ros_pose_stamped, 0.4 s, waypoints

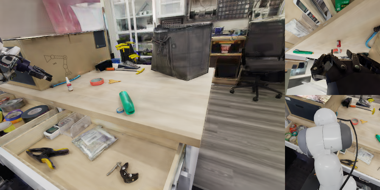R 623 183 109, 57 -42 -71, 58 81 -1, 60. Camera 176 -650 333, 79 42 -45, 43 -90 -9
pose: {position: {x: 0.6232, y: 0.1832, z: 0.1091}, orientation: {x: 0.280, y: 0.880, z: -0.123, w: 0.362}}
gripper: {position: 0.0604}

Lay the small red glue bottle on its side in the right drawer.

pose: {position: {x: 0.6289, y: 0.1902, z: 0.1064}, orientation: {x: 0.273, y: 0.884, z: -0.112, w: 0.364}}
gripper: {position: 0.0603}
